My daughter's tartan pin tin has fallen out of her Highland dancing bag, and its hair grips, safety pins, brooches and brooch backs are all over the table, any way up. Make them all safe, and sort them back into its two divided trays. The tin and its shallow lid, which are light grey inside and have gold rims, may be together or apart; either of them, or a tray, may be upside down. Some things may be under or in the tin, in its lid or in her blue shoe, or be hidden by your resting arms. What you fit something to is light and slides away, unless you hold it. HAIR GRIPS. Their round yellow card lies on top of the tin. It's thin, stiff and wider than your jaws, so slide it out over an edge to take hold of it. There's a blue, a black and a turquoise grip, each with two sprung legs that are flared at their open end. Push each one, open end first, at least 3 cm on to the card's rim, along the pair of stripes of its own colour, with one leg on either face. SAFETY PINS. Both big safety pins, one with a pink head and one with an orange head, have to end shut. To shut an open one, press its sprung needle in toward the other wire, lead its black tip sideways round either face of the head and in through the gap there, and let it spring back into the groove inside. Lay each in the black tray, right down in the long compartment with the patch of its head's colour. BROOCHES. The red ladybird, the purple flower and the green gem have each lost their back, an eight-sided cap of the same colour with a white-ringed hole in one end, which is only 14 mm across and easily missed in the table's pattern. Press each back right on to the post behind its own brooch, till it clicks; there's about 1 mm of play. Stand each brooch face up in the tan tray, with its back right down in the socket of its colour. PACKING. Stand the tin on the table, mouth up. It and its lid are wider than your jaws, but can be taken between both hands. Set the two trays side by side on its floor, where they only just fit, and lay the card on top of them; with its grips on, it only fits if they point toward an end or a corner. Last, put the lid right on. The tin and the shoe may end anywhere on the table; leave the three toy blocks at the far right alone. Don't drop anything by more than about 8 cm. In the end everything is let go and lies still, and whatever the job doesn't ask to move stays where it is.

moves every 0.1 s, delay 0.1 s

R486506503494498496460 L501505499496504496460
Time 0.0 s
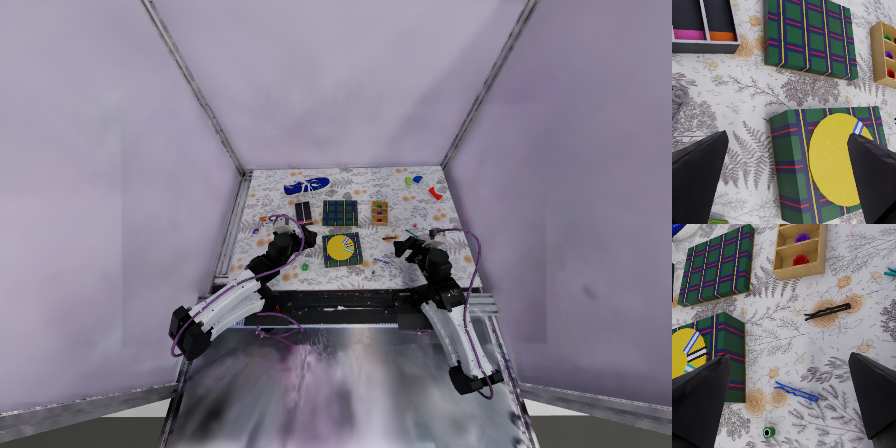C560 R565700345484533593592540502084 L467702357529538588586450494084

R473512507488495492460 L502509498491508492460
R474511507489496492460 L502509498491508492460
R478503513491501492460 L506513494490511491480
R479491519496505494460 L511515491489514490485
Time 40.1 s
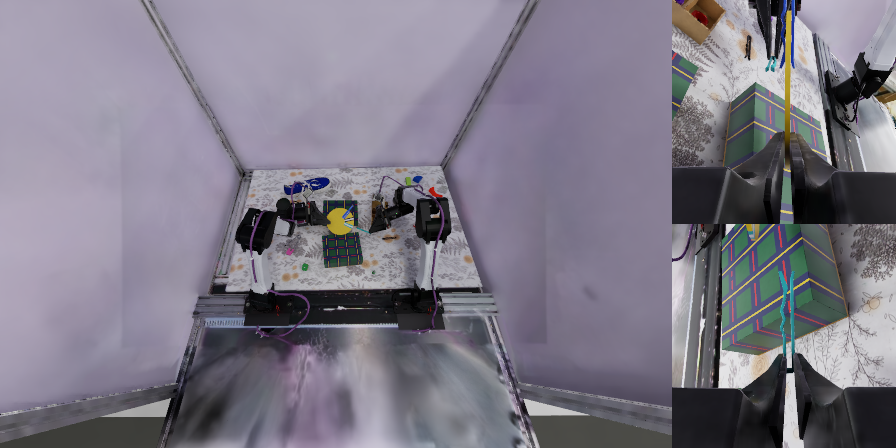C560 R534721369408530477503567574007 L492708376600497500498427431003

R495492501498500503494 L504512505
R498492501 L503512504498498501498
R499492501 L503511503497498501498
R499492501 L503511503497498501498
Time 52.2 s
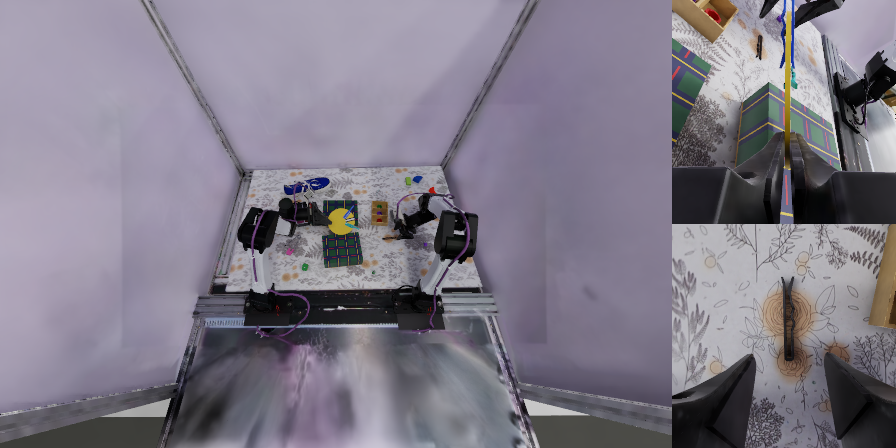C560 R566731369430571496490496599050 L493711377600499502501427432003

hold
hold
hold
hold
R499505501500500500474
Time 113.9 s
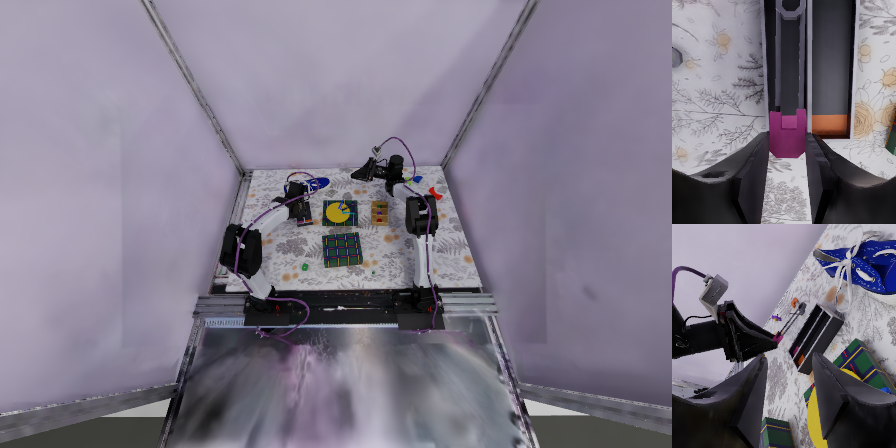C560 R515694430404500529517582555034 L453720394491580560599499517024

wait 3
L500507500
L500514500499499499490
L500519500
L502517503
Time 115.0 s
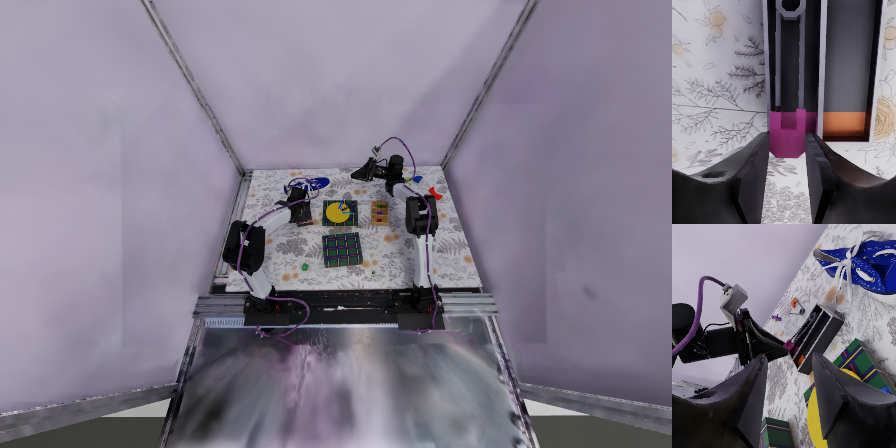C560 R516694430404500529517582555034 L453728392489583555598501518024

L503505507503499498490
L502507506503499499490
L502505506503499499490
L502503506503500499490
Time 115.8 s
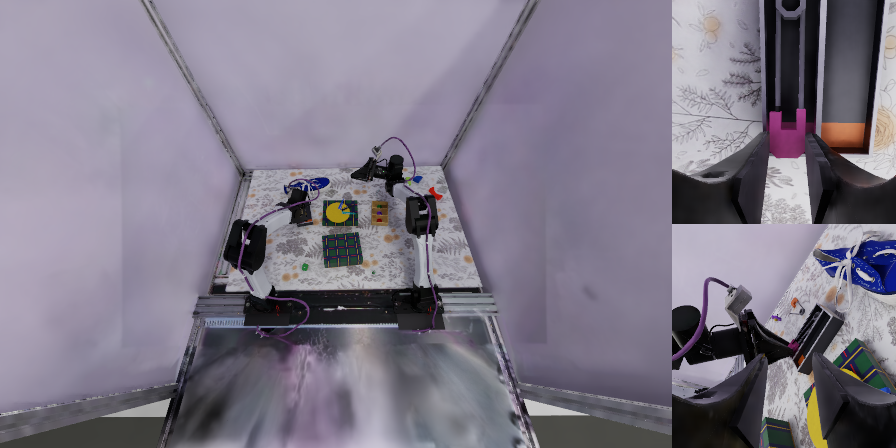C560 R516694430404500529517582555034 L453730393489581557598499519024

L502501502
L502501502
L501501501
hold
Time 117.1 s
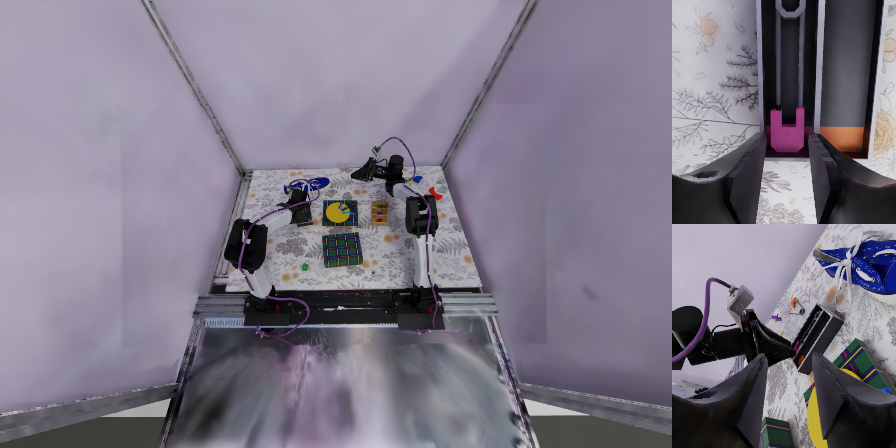C560 R516694430404500529517582555034 L453731393489581558598499519030

hold
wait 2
L501488501
L501478501
L501469502
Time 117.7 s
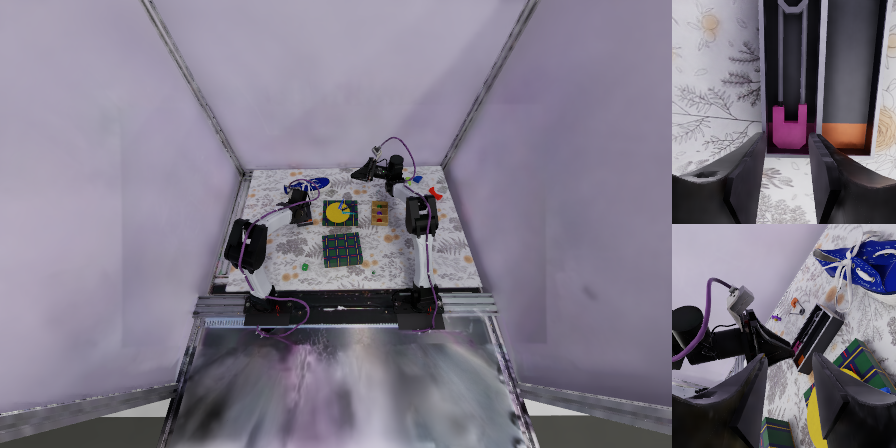C560 R516694430404500529517582555034 L453730393489582556598500519030

L501462502
L494469503503508498520
L487476503504515498520
L480484504504522498515
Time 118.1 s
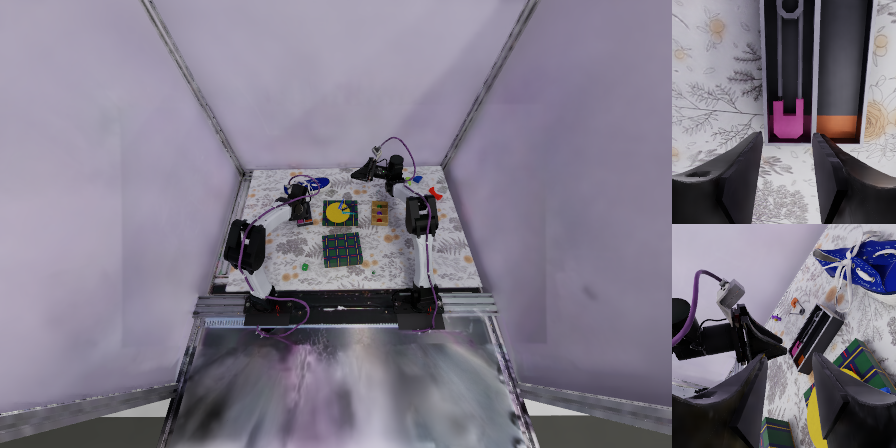C560 R516694430404500529517582555034 L453725393490583555599501516042

L475492505504526499500
L476496506504529499500
L480496508505531499500
L482493510507532499500
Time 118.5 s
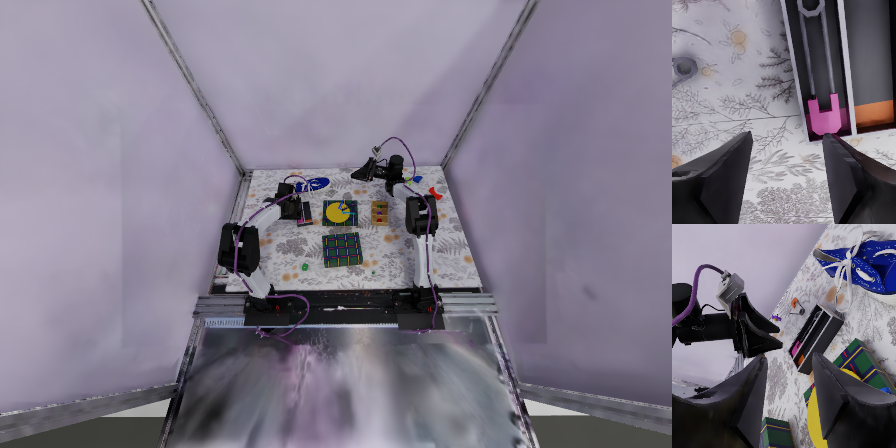C560 R516694430404500529517582555034 L444726393504585552600499494049

L482493511508533498500
L481494510507534498500
L481496509507534498500
L481498509506534499500
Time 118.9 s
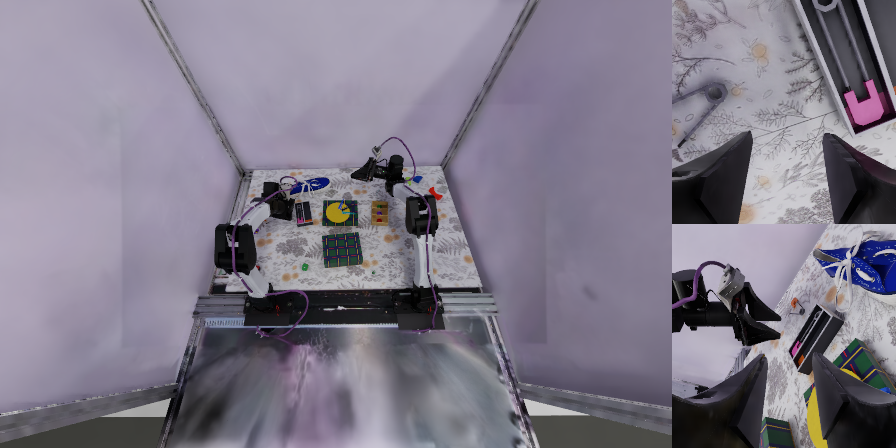C560 R516694430404500529517582555034 L437725394516584552596499472049

L482500509505534499500
L481499508504534499500
L481499507504534498500
L481499504503534498500
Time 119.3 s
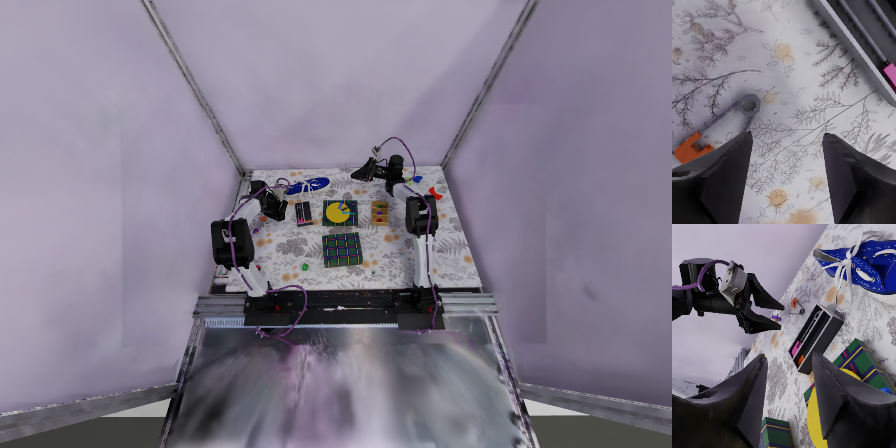C560 R516694430404500529517582555034 L428727397529584546585499447049

L481500503503534498500
L482501500503534498500
L482501499502534497500
L483501497502533497500
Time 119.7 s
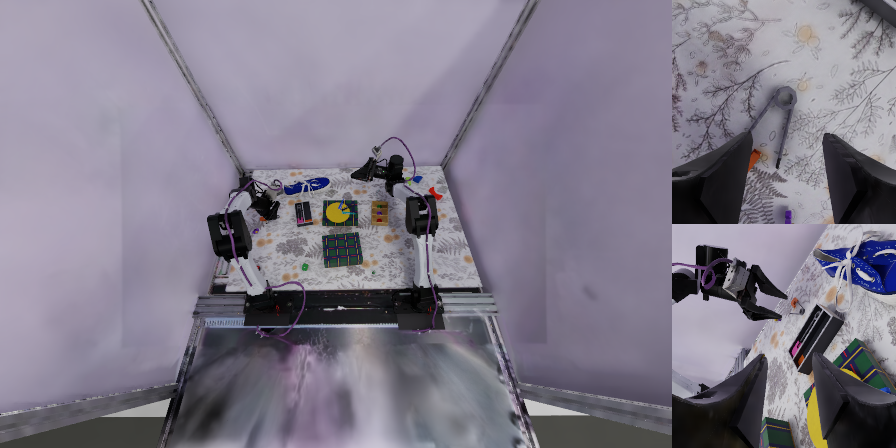C560 R516694430404500529517582555034 L420728399540584537567500426049

L484501496501532496500
L492500493501525496500
L494499493501522495500
L496498492501520495500
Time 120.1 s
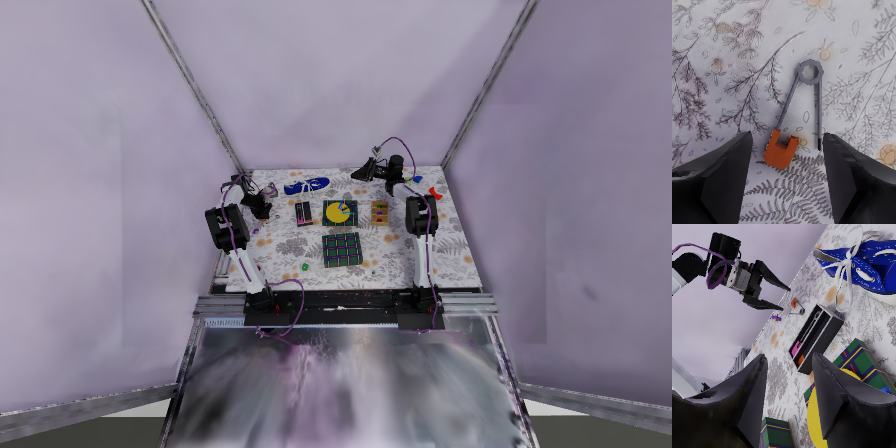C560 R516694430404500529517582555034 L413730401547584525546501411049

L495497495501519495500
L495498495501515495500
L497499493500514495500
L498498493499513494500
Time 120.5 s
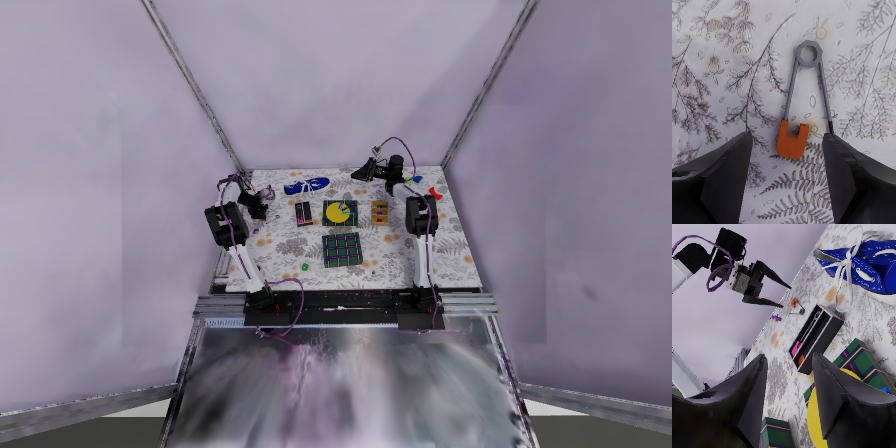C560 R516694430404500529517582555034 L410730401550585518531501405049

L497497495500514495500
L495498495500513495500
L497498492499511495500
L500498491499507495500
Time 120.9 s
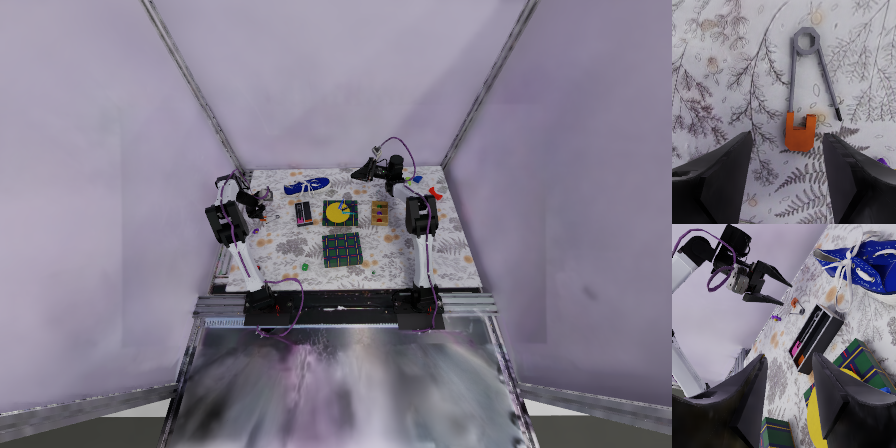C560 R516694430404500529517582555034 L408731402552584512519502402049

L502497491499504495500
L503497492499502495500
L503497494499501496500
L502497495499500496500
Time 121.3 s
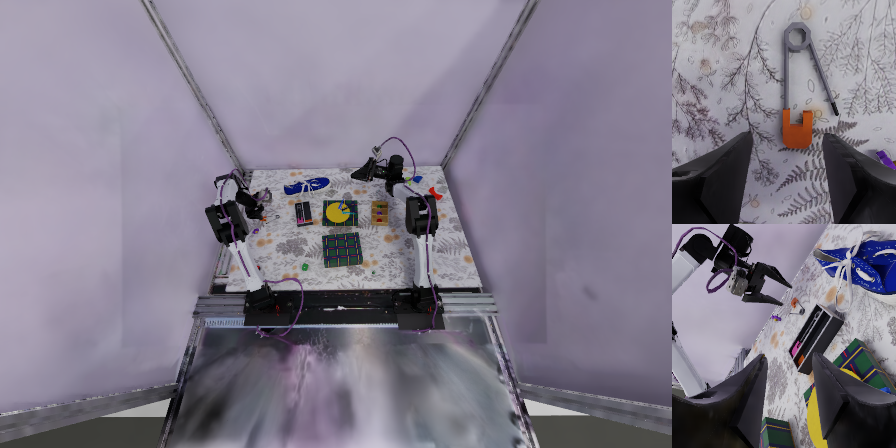C560 R516694430404500529517582555034 L407731401554584508514501401049

L502497496499500496500
L502497498500500497500
L502498500
L502499501
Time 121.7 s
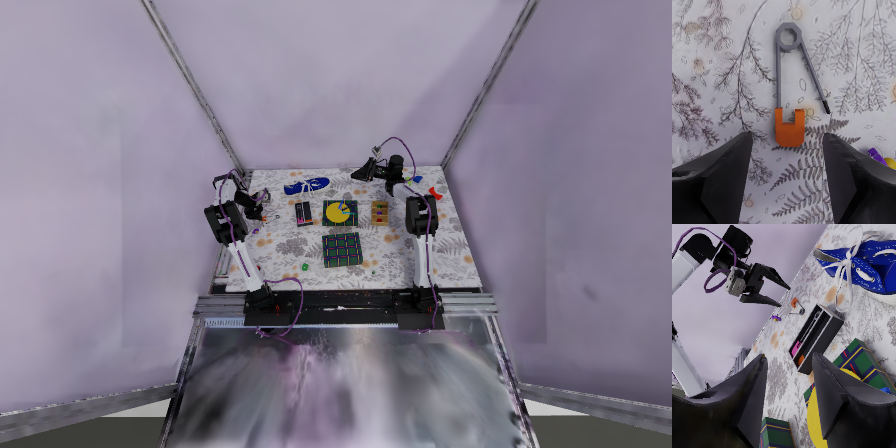C560 R516694430404500529517582555034 L407730400556583508514500401049

hold
hold
hold
hold
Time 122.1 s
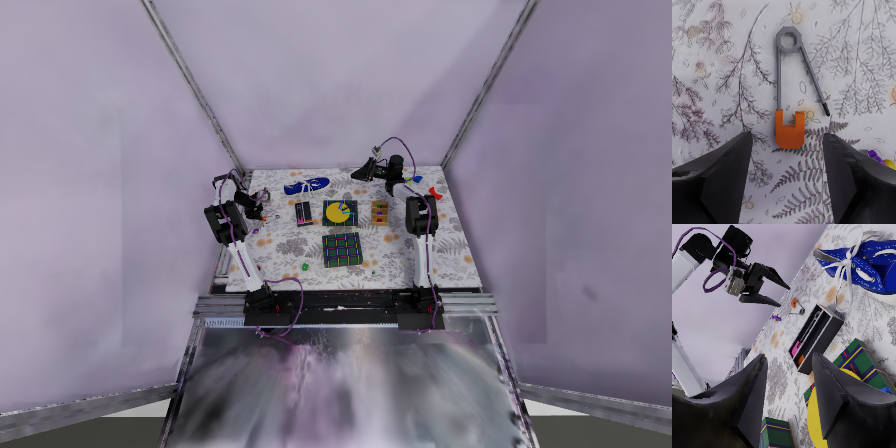C560 R516694430404500529517582555034 L408730400557582508514500401049

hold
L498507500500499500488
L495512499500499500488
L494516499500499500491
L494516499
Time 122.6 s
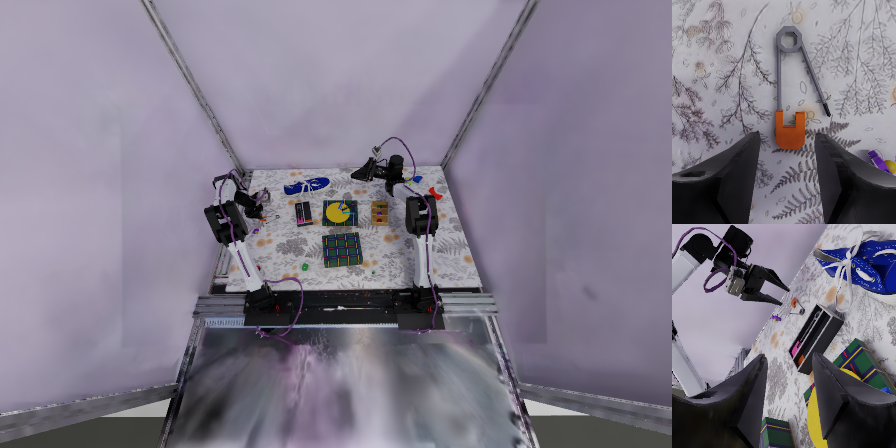C560 R516694430404500529517582555034 L407730400557582508514500401038

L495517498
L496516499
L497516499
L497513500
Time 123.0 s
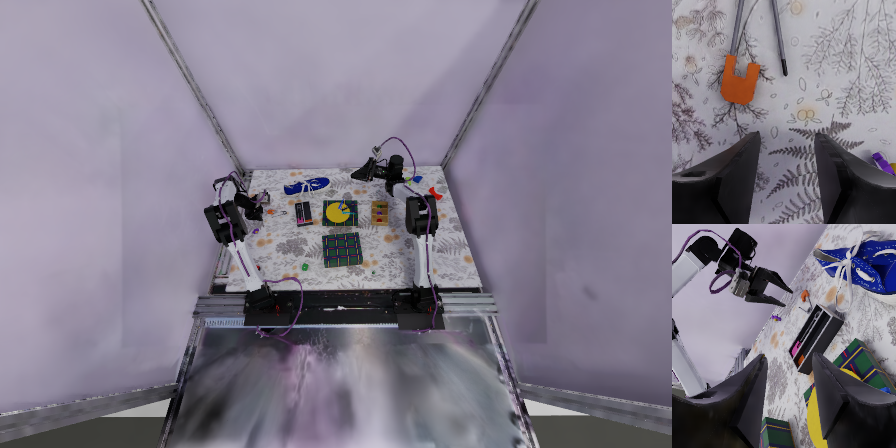C560 R516694430404500529517582555034 L406734399557582508515499401038

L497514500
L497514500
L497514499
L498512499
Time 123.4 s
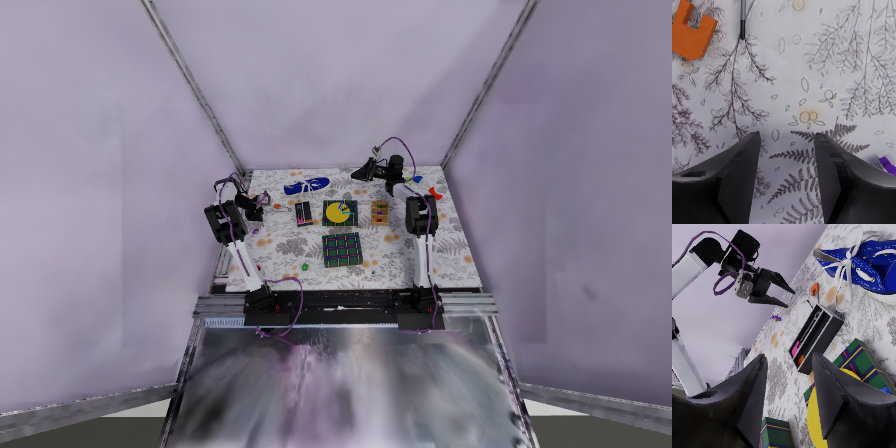C560 R516694430404500529517582555034 L406736400557582508515499401038

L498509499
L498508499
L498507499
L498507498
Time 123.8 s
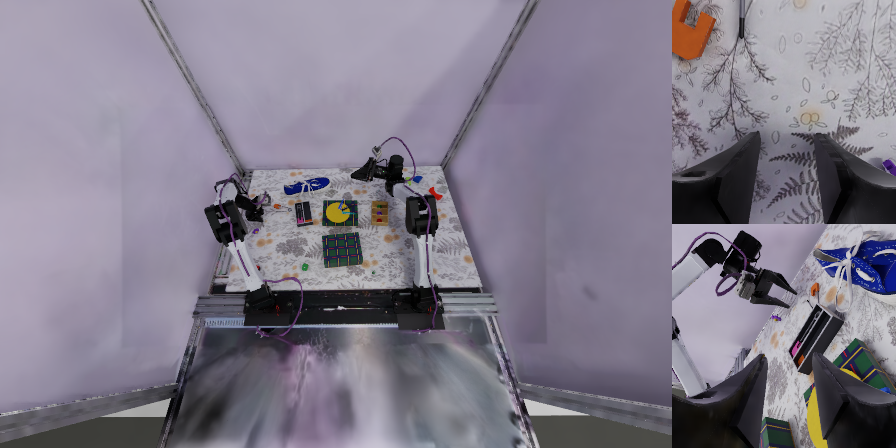C560 R516694430404500529517582555034 L406737400557582508515499401038

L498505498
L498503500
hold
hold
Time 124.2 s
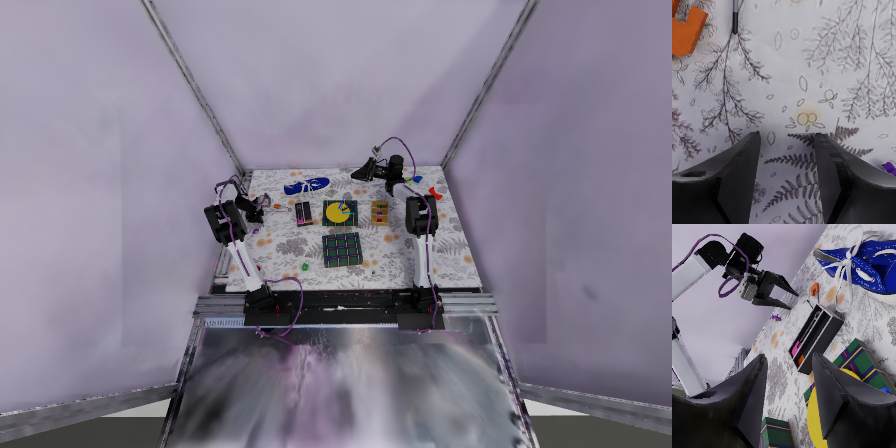C560 R516694430404500529517582555034 L406739399557582508515499401038

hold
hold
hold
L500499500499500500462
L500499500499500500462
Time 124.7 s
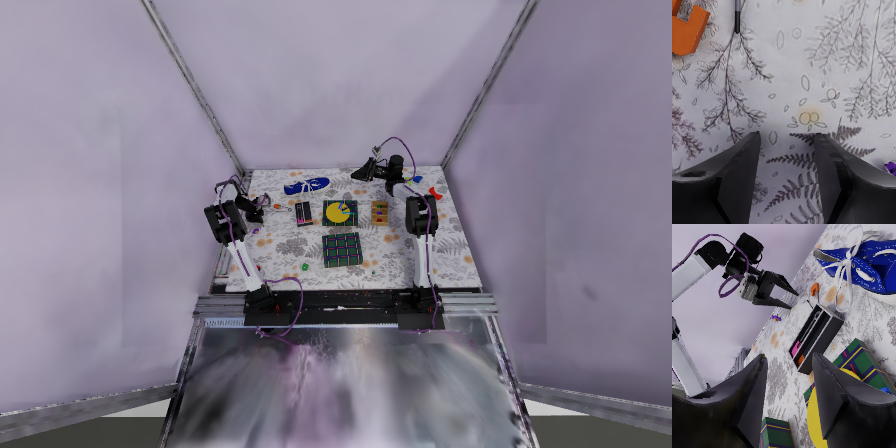C560 R516694430404500529517582555034 L406739399557582508515500401031

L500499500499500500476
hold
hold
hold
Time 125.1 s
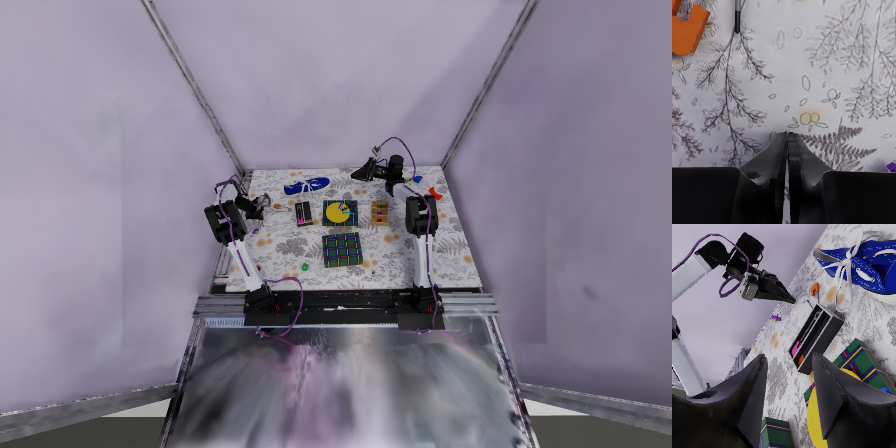C560 R516694430404500529517582555034 L406739400557582508515500401000

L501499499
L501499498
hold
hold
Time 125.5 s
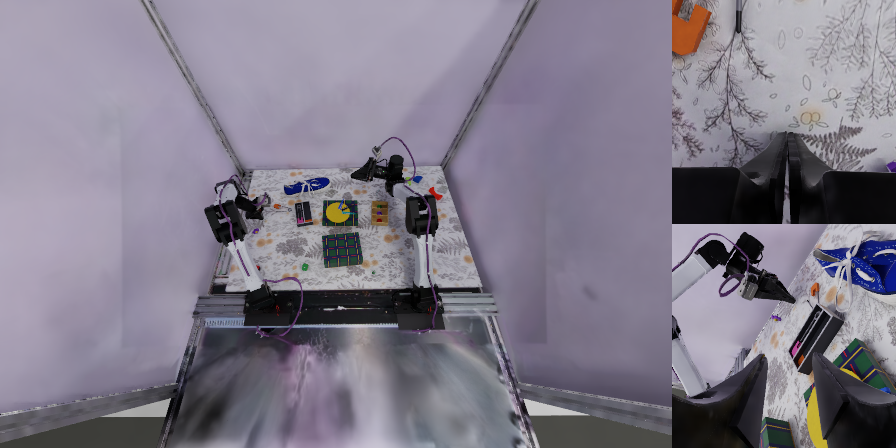C560 R516694430404500529517582555034 L406739400557582508515499401000

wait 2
L502497502499492500540
L503494504497485500540
L504492506497478501540
L503490510498474502512
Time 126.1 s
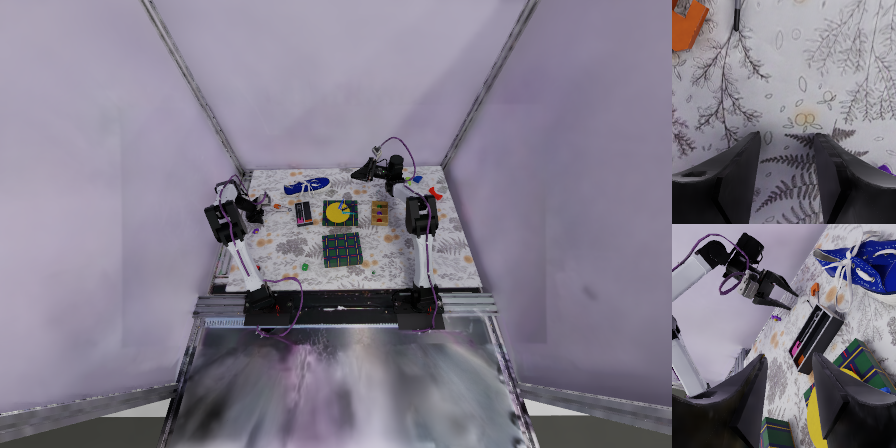C560 R516694430404500529517582555034 L406739399557582508522495403039

L502489514499472503508
L501487518500471503500
L501486519500471504500
L501485519500470504500
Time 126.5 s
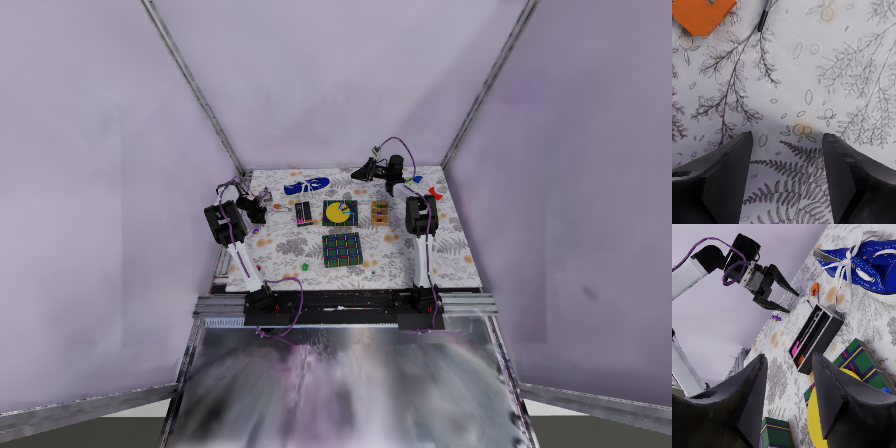C560 R516694430404500529517582555034 L408738399553583518548487413049

L501484519500470504500
L500483519500470505500
L499483519501470505500
L499483520501470505500
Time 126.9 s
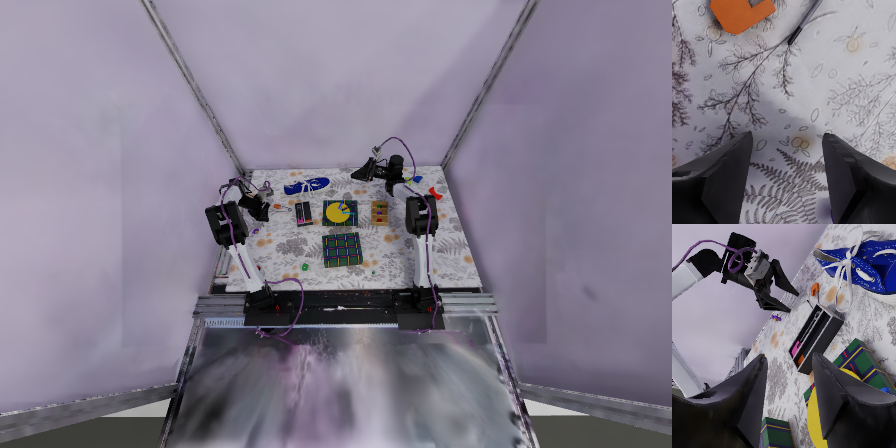C560 R516694430404500529517582555034 L409737402546585525569483430049

L499484519501469505500
L499483520501469505500
L499483519502469505500
L499482520502469505500
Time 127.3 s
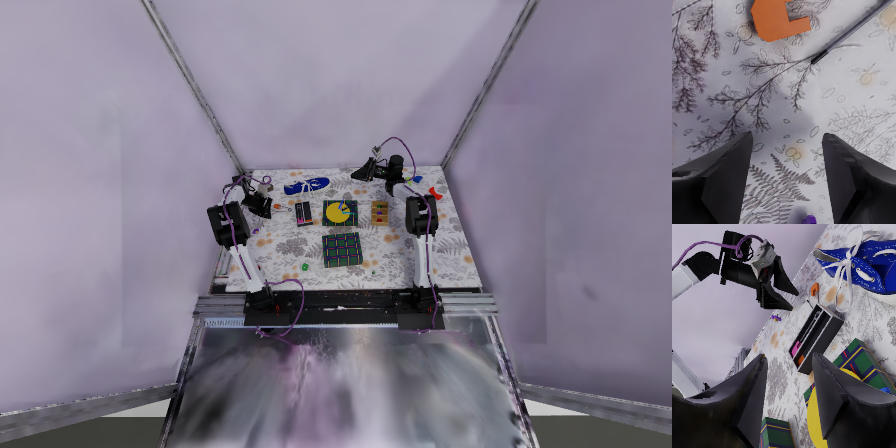C560 R516694430404500529517582555034 L410737403538588529584481449049

L498482520502469505500
L498482521503469505500
L498482521503469505500
L498480522503469506500
